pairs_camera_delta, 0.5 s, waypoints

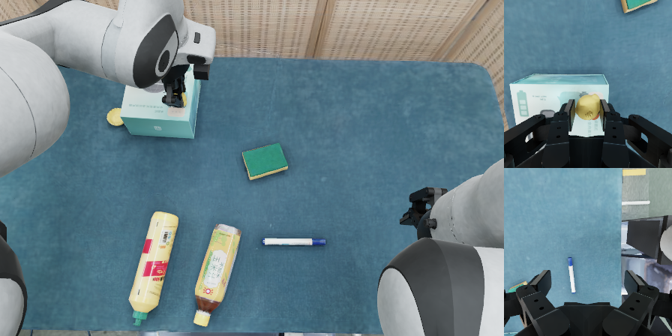R 227 123 537, -2 37 93, -8 93 -37, 85. L -157 -159 802, -4 34 94, -6 94 -34, 29. Camera 853, 2 -34 -94

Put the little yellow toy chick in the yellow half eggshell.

L: position x=-166 y=-8 z=+12 rotation rx=-0.3 ry=+1.3 rz=-0.2 grip=-29
